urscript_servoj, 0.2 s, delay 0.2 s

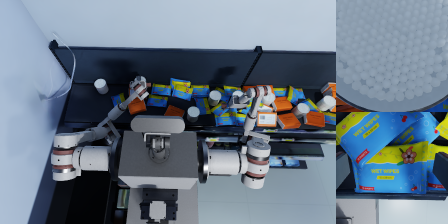R joints 135 -68 -85 -118 31 148 10, 396 -403 100, 25 0 -97, 1 -100 0, 78. L joints -118 -97 143 -114 12 117 -53, 565 160 89, 56 4 -82, 9 -100 1, 72. Camera -198 -33 1171, 47 1 -88, 3 -100 0
servoj([2.3643, -1.1874, -1.4780, -2.0619, 0.5415, 2.5910, 0.1819]) # right
rq_move(0) # right
servoj([-2.0609, -1.6895, 2.5003, -1.9847, 0.2099, 2.0389, -0.9171]) # left
rq_move(19) # left

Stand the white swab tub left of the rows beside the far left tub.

servoj([-2.0098, -1.5994, 2.4033, -2.0674, 0.3246, 2.1617, -1.0417]) # left
rq_move(70) # left
